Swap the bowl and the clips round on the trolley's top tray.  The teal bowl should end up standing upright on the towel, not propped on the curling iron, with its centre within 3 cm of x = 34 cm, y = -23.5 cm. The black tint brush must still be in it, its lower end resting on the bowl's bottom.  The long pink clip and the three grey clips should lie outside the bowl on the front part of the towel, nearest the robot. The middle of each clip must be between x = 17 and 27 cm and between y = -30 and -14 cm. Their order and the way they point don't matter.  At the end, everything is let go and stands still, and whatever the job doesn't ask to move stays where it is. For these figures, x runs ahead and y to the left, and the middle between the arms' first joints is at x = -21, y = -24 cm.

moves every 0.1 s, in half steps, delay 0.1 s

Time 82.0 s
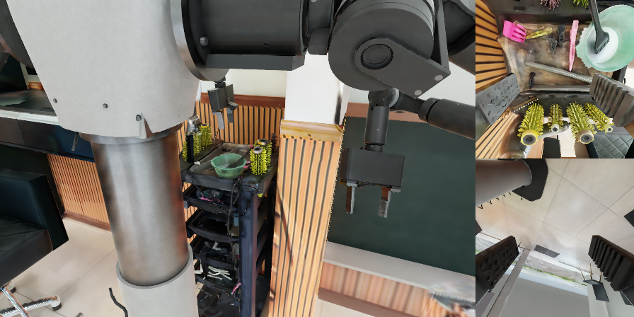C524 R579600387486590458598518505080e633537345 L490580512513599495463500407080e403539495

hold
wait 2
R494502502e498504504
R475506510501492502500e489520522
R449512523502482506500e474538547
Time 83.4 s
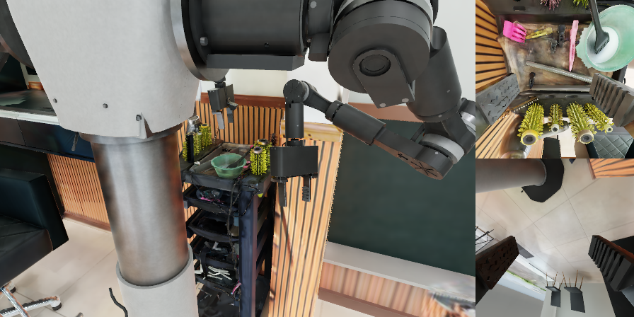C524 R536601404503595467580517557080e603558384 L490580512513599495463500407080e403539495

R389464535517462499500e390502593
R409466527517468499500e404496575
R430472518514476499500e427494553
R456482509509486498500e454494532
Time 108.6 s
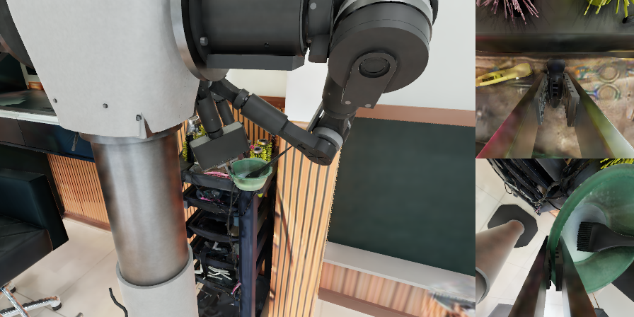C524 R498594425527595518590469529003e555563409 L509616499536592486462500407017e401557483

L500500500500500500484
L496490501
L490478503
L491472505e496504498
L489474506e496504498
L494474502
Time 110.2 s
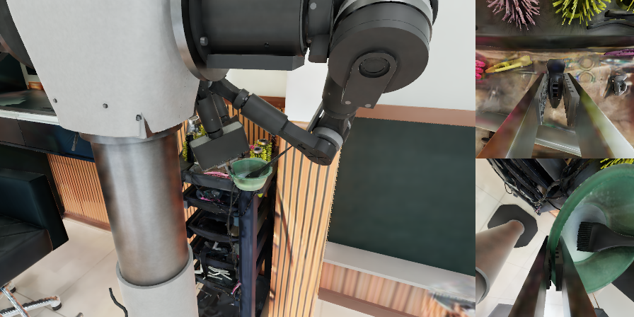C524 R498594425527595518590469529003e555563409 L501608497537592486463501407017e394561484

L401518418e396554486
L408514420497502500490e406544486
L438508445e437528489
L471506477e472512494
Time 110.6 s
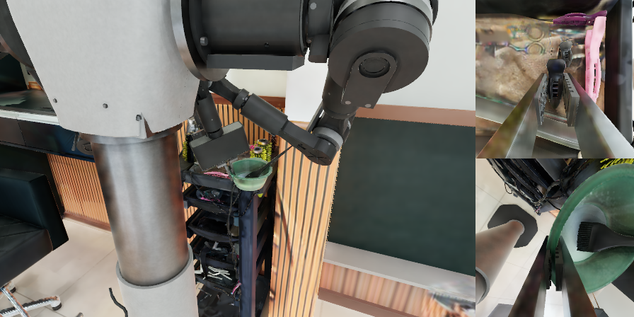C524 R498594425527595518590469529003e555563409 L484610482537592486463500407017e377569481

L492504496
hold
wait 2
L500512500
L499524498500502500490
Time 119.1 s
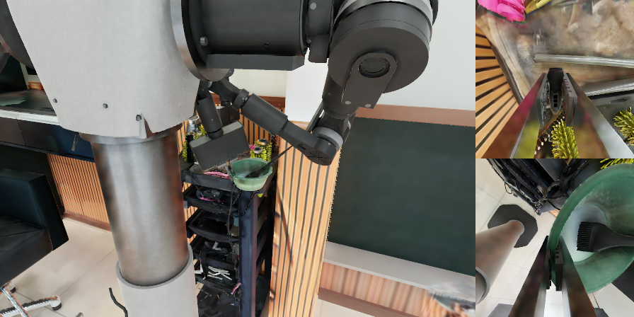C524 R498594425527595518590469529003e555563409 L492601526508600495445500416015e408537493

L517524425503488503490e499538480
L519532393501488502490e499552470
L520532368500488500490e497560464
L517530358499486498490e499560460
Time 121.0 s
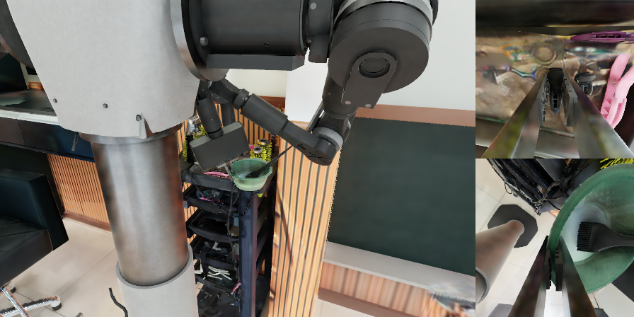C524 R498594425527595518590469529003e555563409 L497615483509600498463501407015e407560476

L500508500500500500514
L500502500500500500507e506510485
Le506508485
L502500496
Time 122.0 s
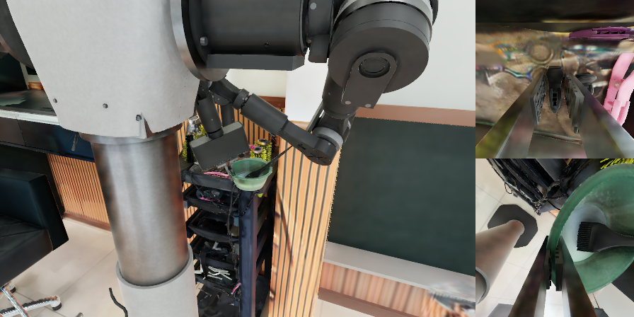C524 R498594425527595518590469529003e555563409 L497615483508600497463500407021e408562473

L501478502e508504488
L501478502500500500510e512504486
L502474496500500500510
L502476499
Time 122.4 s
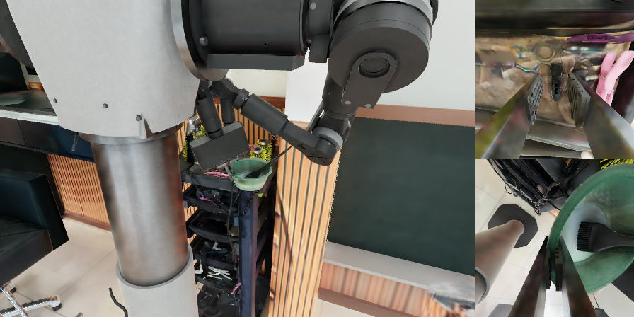C524 R498594425527595518590469529003e555563409 L497610483508600497463500407029e409562472

L502486499
L502496499
L500500500
hold
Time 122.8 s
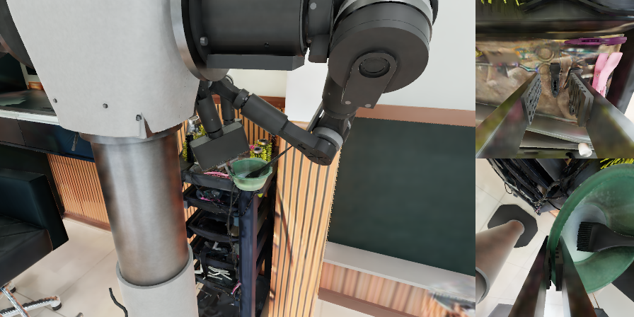C524 R498594425527595518590469529003e555563409 L497608483508600498462501407031e409561473

L492488509497498500500e493496511
L467454532493496498500e475486536
L433410564492494496500e449472567
L405370586493494495500e429454590
L386342591497498493500e415440599
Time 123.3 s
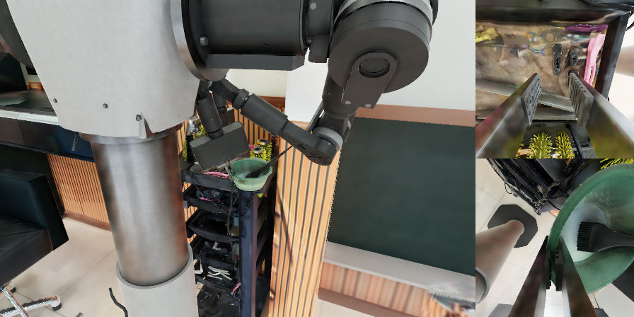C524 R498594425527595518590469529003e555563409 L487595489510599491464495407031e403557482

L376332585502500490500e407432595
L376342569505502491500e410430583
L394372550508504494500e426438562
L433418531507502497500e453458538
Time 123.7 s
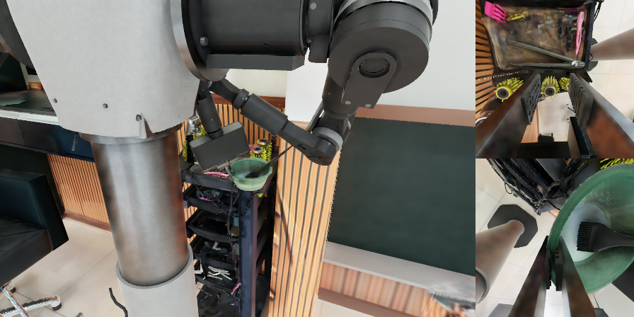C524 R498594425527595518590469529003e555563409 L463563503515598491463497407031e387545498

L473466514e481482515
L494492505
hold
hold
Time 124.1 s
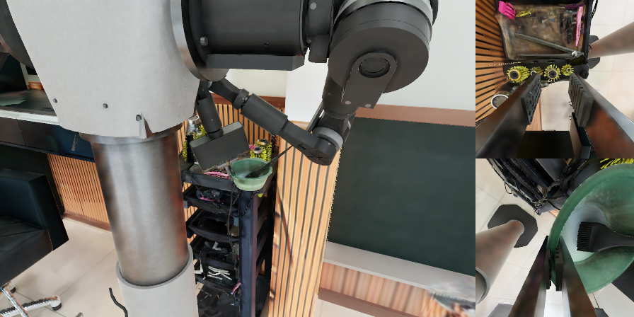C524 R498594425527595518590469529003e555563409 L457555506516598493462500407031e382540502

hold
R489498506500496500497e491500502
R463492522498486501497e469496507
R432482539498472501497e444492514
R411474549501464502497e426486516
R405470548501464502497e423482516
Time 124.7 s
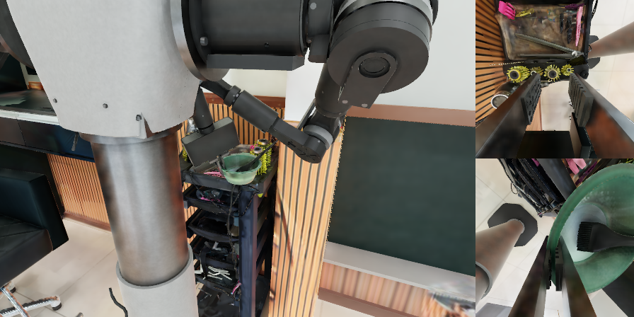C524 R489592431524595522585469543003e548561411 L457555506516598493462500407031e382540502

R418472538500468500497e430482512
R445480524500480500497e454488506
R476490509500494500497e480494503
R494496502
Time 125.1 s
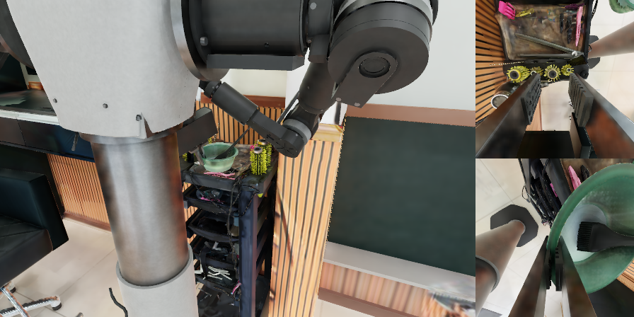C524 R475587438520595526575468558003e536559413 L457555506516598493462500407031e382540502

hold
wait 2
R500504510e506500501
R501512543498496501497e511498504
R505520583497492503497e516494507
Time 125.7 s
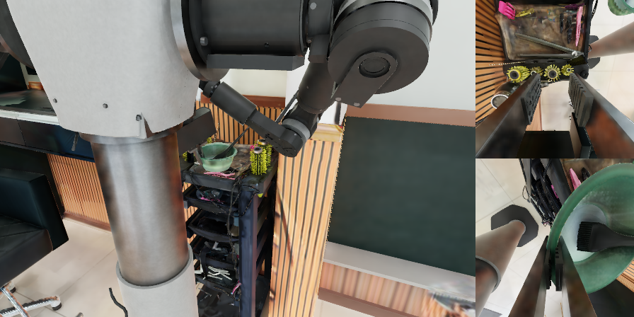C524 R474588440519595526575469559003e536558413 L457555506516598493462500407031e382540502

R518528619498492501497e524490511
R533532637500490500497e527486514
R549534648500490500497e530484515
R561534643499490498497e527484514
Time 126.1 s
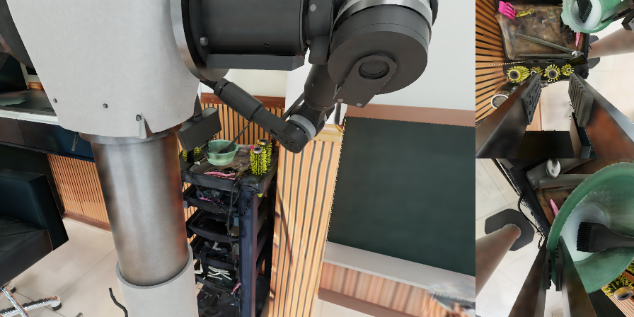C524 R478594465515595527569471566003e540556416 L457555506516598493462500407031e382540502

R565528622500490497497e523486512
R558522595502494499497e520488509
R541514557e515492506
R520506522e507496502
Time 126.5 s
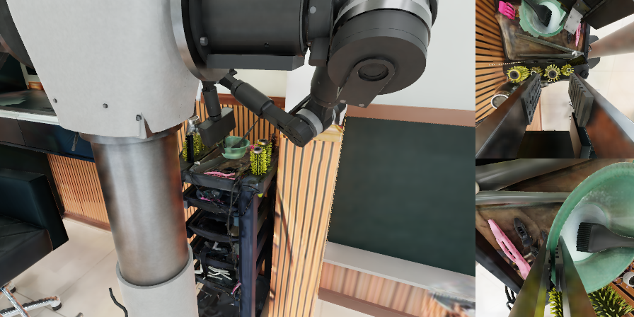C524 R489599489514595528564470570003e545554418 L457555506516598493462500407031e382540502

R505500506
R500500500
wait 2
R503512500502498499497
R506524501
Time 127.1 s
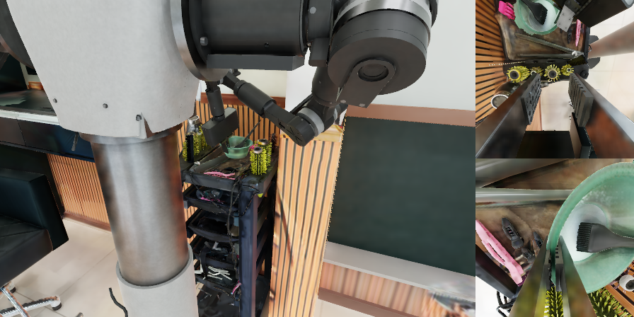C524 R491600491514595529564469570003e545554418 L457555506516598493462500407031e382540502

R506528501
R506528501
R507528499
R507524499
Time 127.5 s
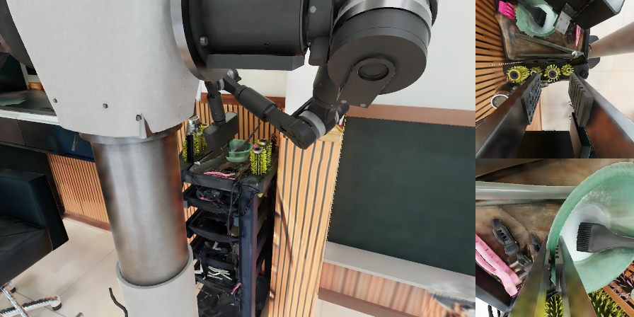C524 R492605491514594529564468570003e546555417 L457555506516598493462500407031e382540502

R504520499e511496501
R503514500e511494504
R506508501
R502506499
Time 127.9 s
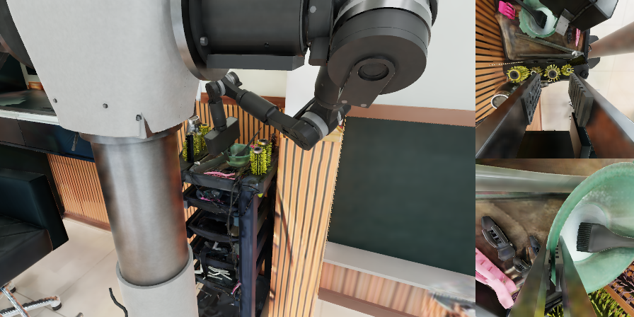C524 R493609491514595529564469571003e548555416 L457555506516598493462500407031e382540502

R500504500500500500521
R500502500500500500521
R500500500500500500510
hold
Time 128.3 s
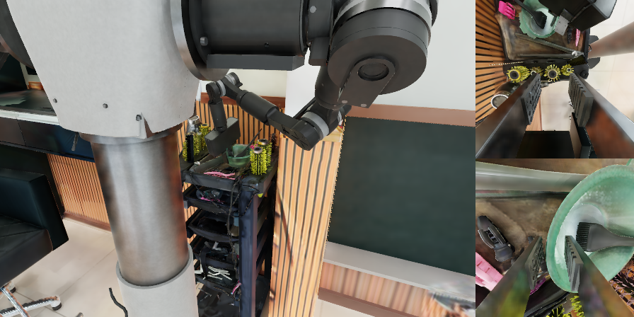C524 R493609491514595529564469570024e548555416 L457555506516598493462500407031e382540502

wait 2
R499490496
R497478493
R495472494
R495472494
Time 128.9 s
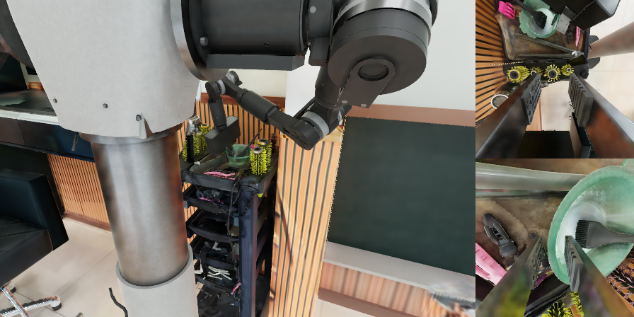C524 R493607490515595529564469570024e548555417 L457555506516598493462500407031e382540502

R497472493
R497472493e510482512
R496480495e510482512
R498488501
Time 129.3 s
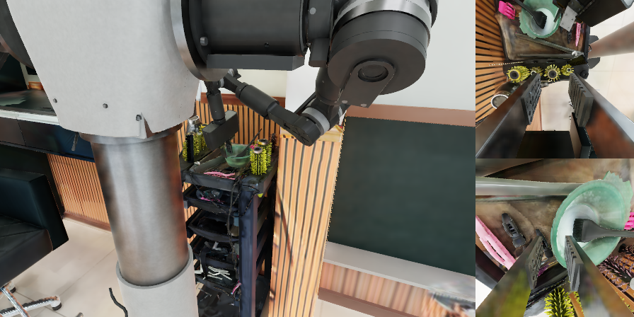C524 R491602488514595529564469570024e549553418 L457555506516598493462500407031e382540502

hold
hold
hold
R489490480e496504498
R462466430e484512493
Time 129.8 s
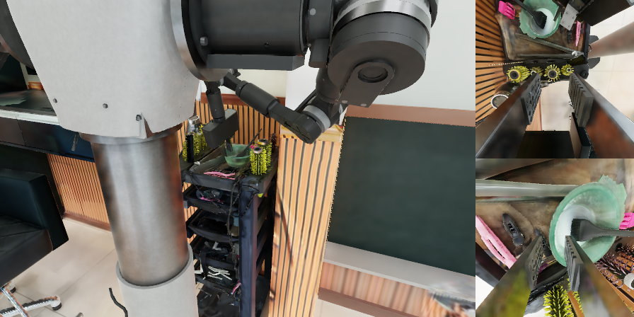C524 R491600488515595529564469570024e549552419 L457555506516598493462500407031e382540502

R439438380e469520487
R437424351e461522483
R451428360e462520484
R472452407e473514488
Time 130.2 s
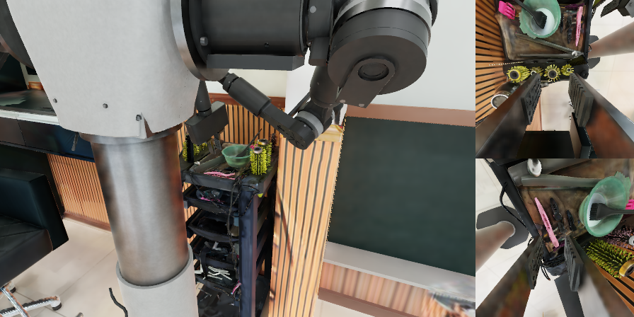C524 R482588463516595529564468570024e544555417 L457555506516598493462500407031e382540502

R488484466e488506494
R497496493
hold
hold
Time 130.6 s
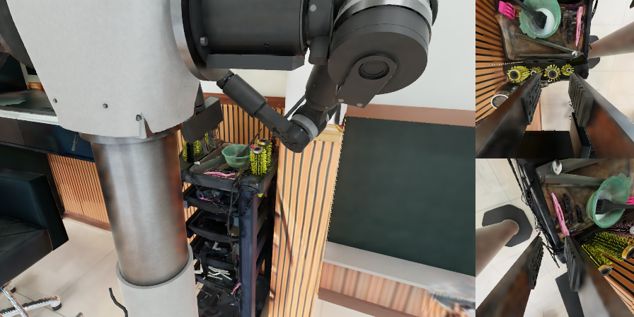C524 R479583455514595529564469570024e541557415 L457555506516598493462500407031e382540502

hold
hold
hold
hold
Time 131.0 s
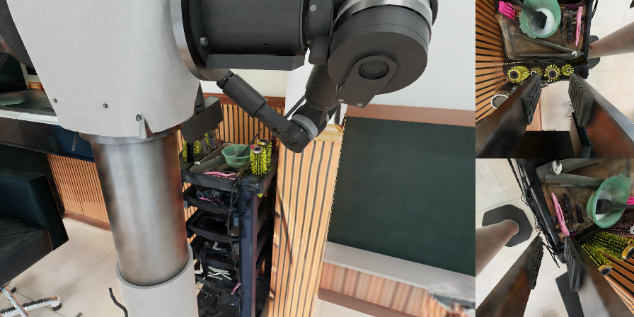C524 R479583455514595529564469570024e541557415 L457555506516598493462500407031e382540502

hold
hold
hold
hold
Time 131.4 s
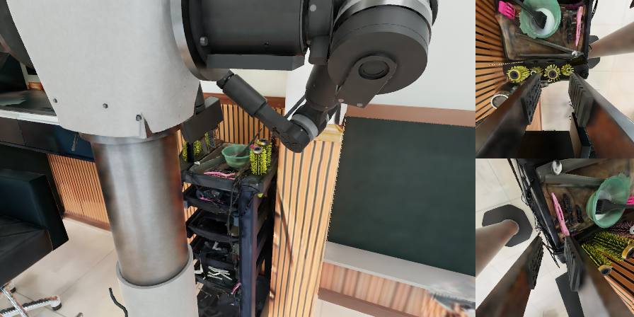C524 R479583455514595529564469570024e541557415 L457555506516598493462500407031e382540502

hold
hold
hold
hold
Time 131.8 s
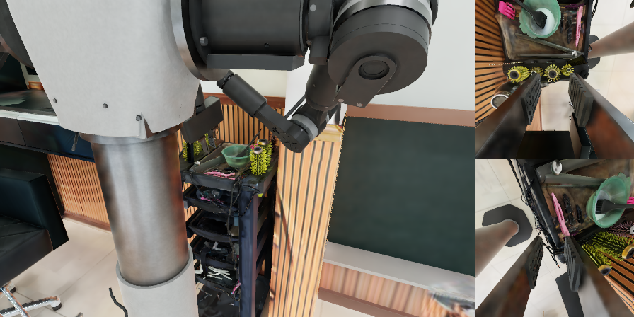C524 R479583455514595529564469570024e541557415 L457555506516598493462500407031e382540502

done
